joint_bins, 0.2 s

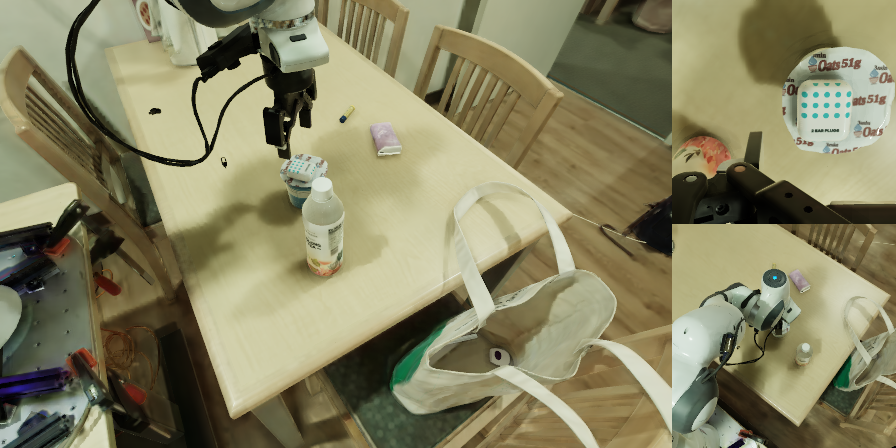R joints 0 17 5 -128 -3 144 58, 547 51 164, 0 0 -100, 76 65 0, 88. Camera 358 -423 556, 31 54 -78, 87 -50 0

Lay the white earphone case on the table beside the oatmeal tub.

128 129 128 128 128 129 128 255
